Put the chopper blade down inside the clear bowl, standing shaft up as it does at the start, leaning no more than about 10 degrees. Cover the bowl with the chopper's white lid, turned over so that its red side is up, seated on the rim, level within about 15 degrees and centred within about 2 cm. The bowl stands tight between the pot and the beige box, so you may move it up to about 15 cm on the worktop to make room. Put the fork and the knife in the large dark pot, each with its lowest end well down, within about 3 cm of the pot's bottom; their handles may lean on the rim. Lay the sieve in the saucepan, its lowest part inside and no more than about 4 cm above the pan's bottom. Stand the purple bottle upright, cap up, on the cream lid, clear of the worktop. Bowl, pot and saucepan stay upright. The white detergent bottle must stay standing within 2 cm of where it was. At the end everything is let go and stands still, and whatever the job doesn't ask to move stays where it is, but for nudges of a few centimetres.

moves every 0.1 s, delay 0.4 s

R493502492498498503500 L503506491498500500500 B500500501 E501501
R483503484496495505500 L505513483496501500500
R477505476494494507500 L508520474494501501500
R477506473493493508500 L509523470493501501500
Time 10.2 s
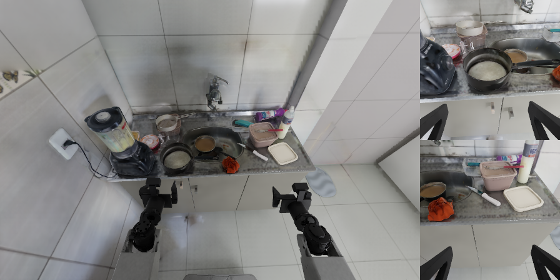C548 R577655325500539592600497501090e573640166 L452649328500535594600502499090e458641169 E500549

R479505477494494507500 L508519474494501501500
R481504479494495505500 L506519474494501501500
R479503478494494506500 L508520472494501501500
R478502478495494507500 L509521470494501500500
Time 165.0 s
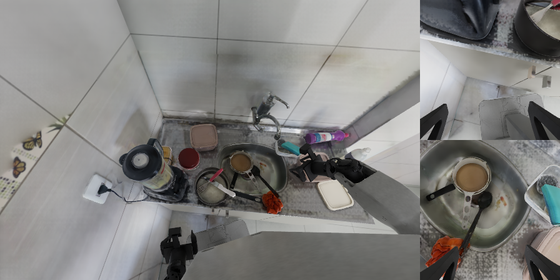C560 R602675314468585542583503556076e658607193 L472697246492576564599499513089e484611112 E485560

R520499523501520506500e477522505
R521499523501519505500
R521499524502520504500
R518501524503520505500
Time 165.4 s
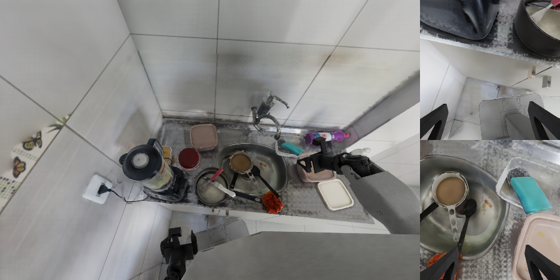C560 R614675322476584549595510530076e646618190 L472697246492576564599499513089e484611112 E485560

R514504524504520506500e474520512
R514505524504520505500e480516514
R517504525505519503500
R517504526505520502500
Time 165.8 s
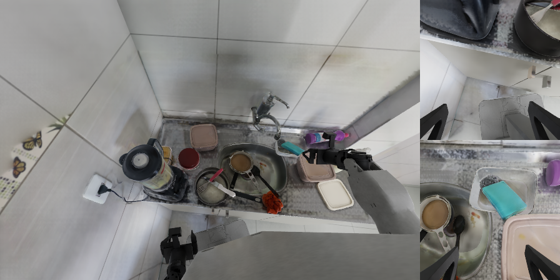C560 R625676330486582555599515503076e635628192 L472697246492576564599499513089e484611112 E485560

R509507526506520504500e473517519
R506509526506519504500e481512520
R511509525506518502500
R518507525506520501500
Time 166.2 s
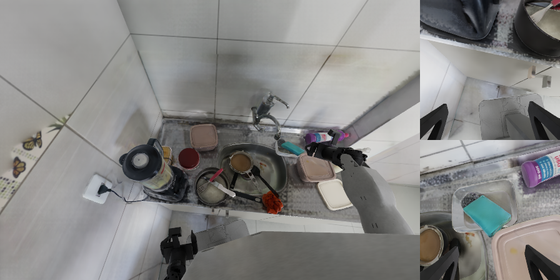C560 R633680338500579561595519475076e625636197 L472697246492576564599499513089e484611112 E485560

R509508527507519502500
R506511526506519502500e469512528
R509511525506519502500e471510530
R510509525506519502500
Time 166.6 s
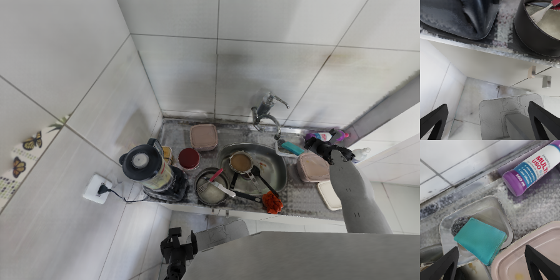C560 R638686347515575564584525451076e614643205 L472697246492576564599499513089e484611112 E485560

R511508526506519502500
R510508527506519502500
R510509527506519502500
R510509527506520501500
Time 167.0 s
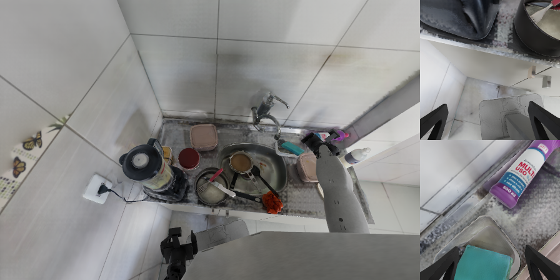C560 R642692355531571563567531433076e602648215 L472697246492576564599499513089e484611112 E485560

R511508526506520501500e469498547
R512508527505520502500e471495550
R515507525501519502500
R519506523497518501500
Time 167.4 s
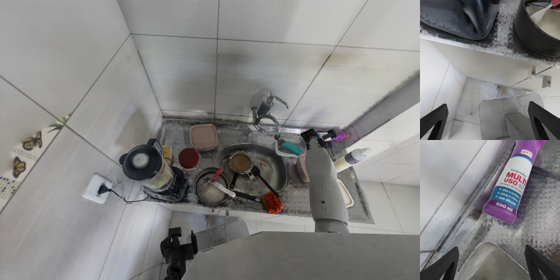C560 R649699365549566556542538418076e590650232 L472697246492576564599499513089e484611112 E485560

R515497518499511500500
R519492513497508499500e495489534
R522494507494508499500e495488533
R518500505493508500500
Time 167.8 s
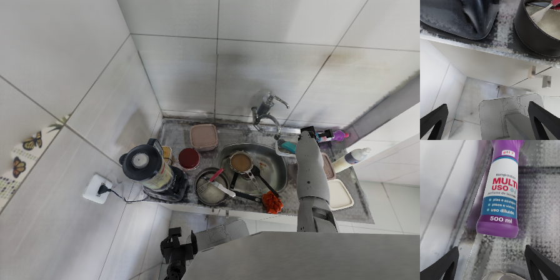C560 R653706371560567543520539410076e583648247 L472697246492576564599499513089e484611112 E485560

R510495511496505500500
R511493509497504499500
R512494506497504499500e494488523
R512494505497504499500e492488523
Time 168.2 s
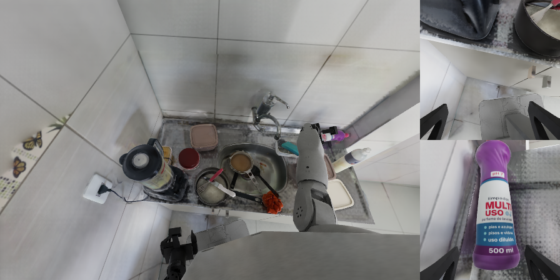C560 R663706372566569529507532406076e582644261 L472697246492576564599499513089e484611112 E485560

R506495507498503501500
R500495510498502501500
R506495505498503500500
R509494504e494490517
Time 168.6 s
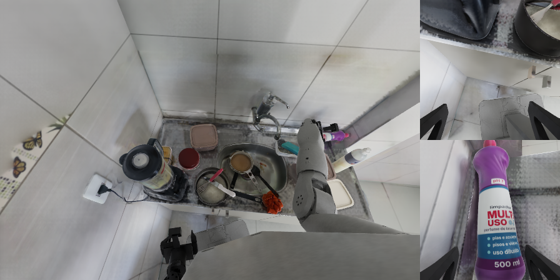C560 R668706374569570520501527404076e583641269 L472697246492576564599499513089e484611112 E485560

R508492503e493492513
R499494505
R493496507
R497498504
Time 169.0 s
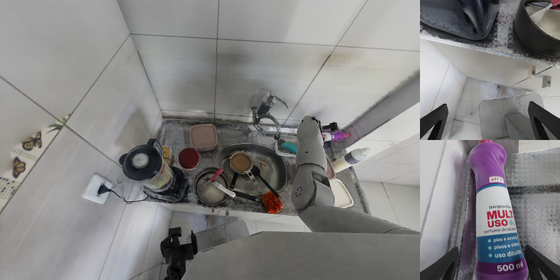C560 R668707375568572515498523403076e582638274 L472697246492576564599499513089e484611112 E485560

R500496503
R500495503
R500496503
R501496502
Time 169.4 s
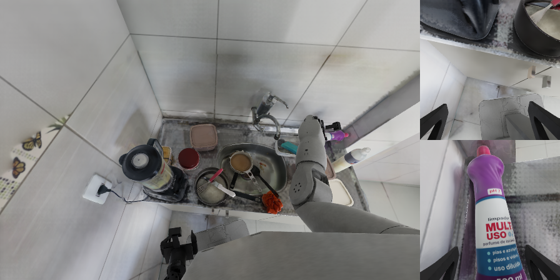C560 R670706375569571514497523403076e581637277 L472697246492576564599499513089e484611112 E485560

R500498501
hold
hold
R503502500500499504500
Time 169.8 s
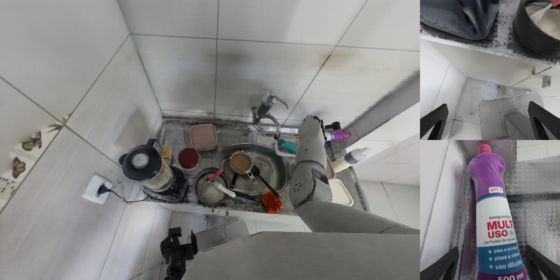C560 R670706375569571515497523403076e581637277 L472697246492576564599499513089e484611112 E485560

R505506500501498509500
R508509500503497513500
R514509500504496515500e508493509
R515510500505496516500e511491512
R511509503505496516500
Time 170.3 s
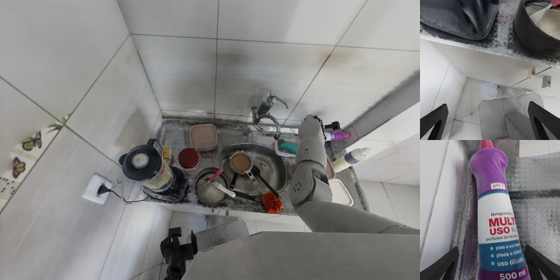C560 R669707376565574516498523403076e581636277 L472697246492576564599499513089e484611112 E485560

R507509505504495515500
R509509502503496513500
R509503500502499507500
R509502499501500504500
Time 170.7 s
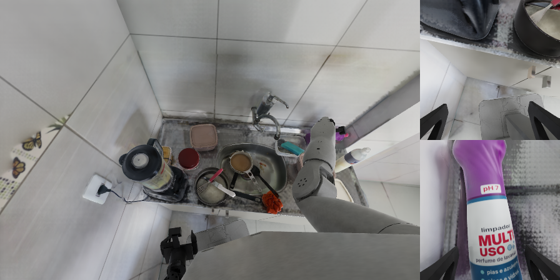C560 R674712375546585524497528404076e585634280 L472697246492576564599499513089e484611112 E485560

R507504501501499504500
R504505502501498504500
R504502501e503493507
R505501500500500502500e503493507
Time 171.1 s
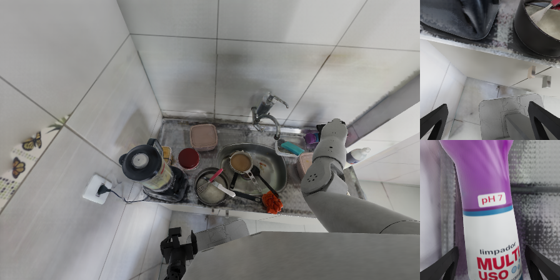C560 R677716376532590529497532405076e592632283 L472697246492576564599499513089e484611112 E485560

R504501502501500503500
R503503503501499503500
R506503501501499502500
R504501500500500501460
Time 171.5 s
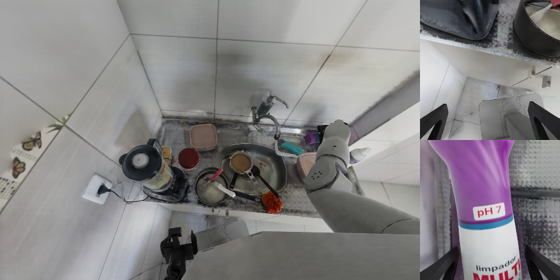C560 R678718376527591531497533406076e595630284 L472697246492576564599499513089e484611112 E485560

R502499500500500500460
R500498500500500500460
R501498500500500500460
R500499500500500500460
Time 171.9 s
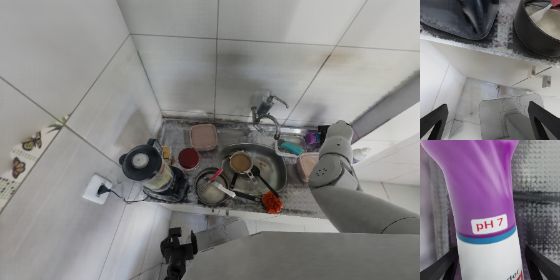C560 R680719377524592532497534406062e598628286 L472697246492576564599499513089e484611112 E485560

R500499500500500500460
R500499500500500500460
hold
hold
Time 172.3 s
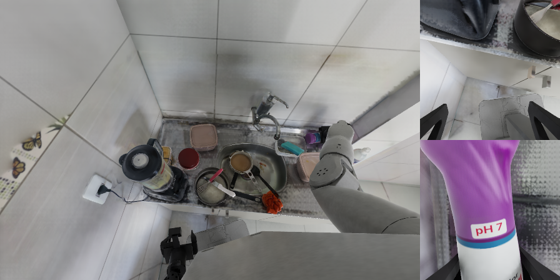C560 R680719377524592532497534406055e598628286 L472697246492576564599499513089e484611112 E485560

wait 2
R500485500
R500471500
R501459503
R501456507
R495457505503498498490
R486459504505496498490
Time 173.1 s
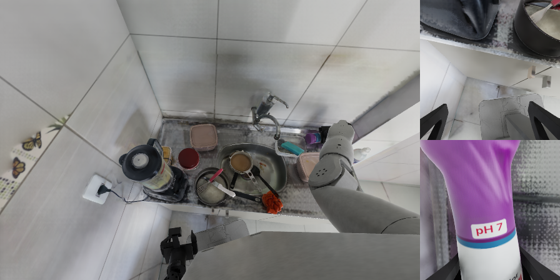C560 R679718376522593531496532405055e597629286 L472697246492576564599499513089e484611112 E485560

R481465495507490497490e465512486
R479472485508484496490e469519473
R482475478508482495490
R490477471507483494490
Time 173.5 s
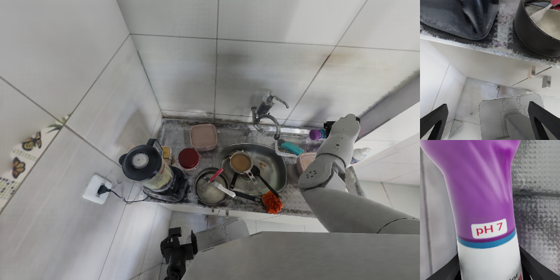C560 R677701376523591533499534406055e587632283 L472697246492576564599499513089e484611112 E485560

R497472472508484493490
R497469475509484494490e524525435
R494467477510483494490e542523421
R493466473510480493490e557518409
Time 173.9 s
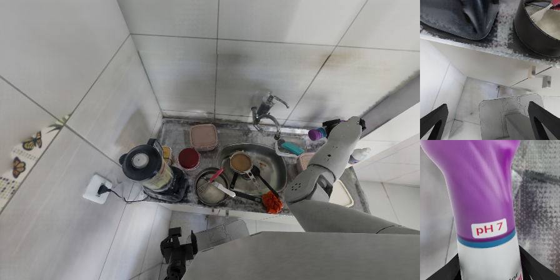C560 R668693371517587546521543412054e579638274 L472697246492576564599499513089e484611112 E485560

R492463464512478491490e564513396
R487460457514475490490e569505385
R482461451516474489490e571497373
R476461446518473488490e573488364
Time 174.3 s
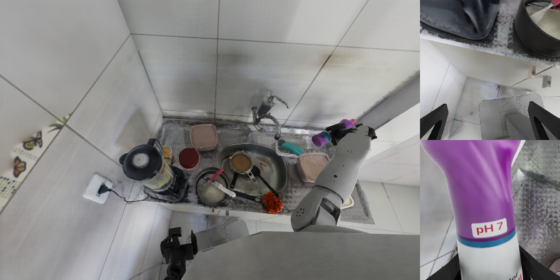C560 R665685363512581557540549422054e585646253 L472697246492576564599499513089e484611112 E485560

R473465449517475489490e570481372
R470468442519476488490e568472364
R466471436520477487490e563464359
R465474434521478487490e556459363
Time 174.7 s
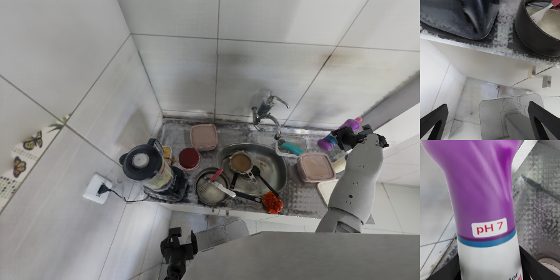C560 R666680356510576564551551431054e594649236 L472697246492576564599499513089e484611112 E485560

R468477442518481489490e551460381
R466481437520483488490e538458381
R465484433522485487490e523457383
R465487429523487486490e509457388
